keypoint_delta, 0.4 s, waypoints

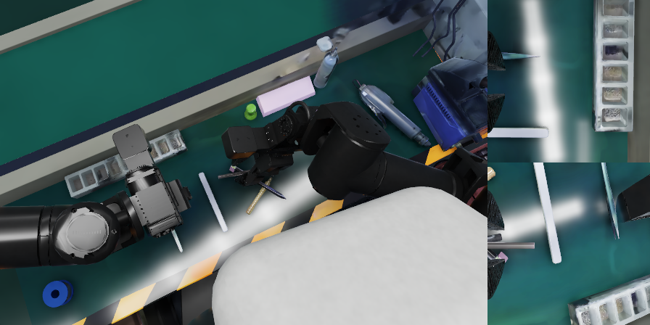R -14 786 167, -48 87 -12, -24 0 97, 29. L -149 753 97, -7 98 16, 91 0 42, 23. Camera 846, 0 97 23, 100 0 0

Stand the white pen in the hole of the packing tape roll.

R486526497498500507502500496 L500500500504500502496500498
